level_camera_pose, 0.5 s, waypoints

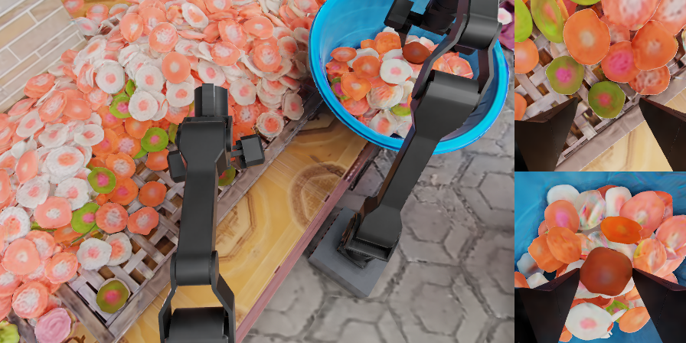R 364 557 546, 6 99 12, 88 0 -47, 61. L -86 640 297, -5 95 29, 98 -1 22, 74. Camera 696, 0 92 40, 100 0 0
R591639386506599512588500453061 L478660324495595529598499522074

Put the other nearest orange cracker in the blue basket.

R591641387506599512588500453058
